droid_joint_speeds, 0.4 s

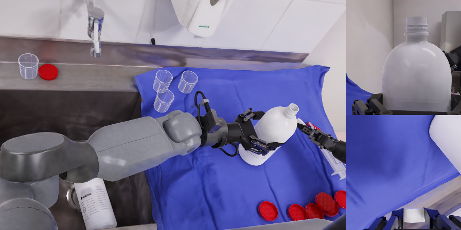R joints 62 -31 -110 94 -93 21 22, 452 -517 376, 85 26 -46, -1 88 48, 29. L joints 8 -92 59 -61 -52 -11 17, 424 -406 408, 7 -100 -4, -100 -7 0, 84. Camera -3 185 1121, 52 -34 -78, -19 -94 28

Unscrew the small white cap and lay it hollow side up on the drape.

[-0.14, 0.22, -0.06, -0.04, -0.51, -0.28, 0.06, 1.00, 0.00, 0.00, 0.00, -0.01, 0.00, 0.00, 0.00, 0.52]
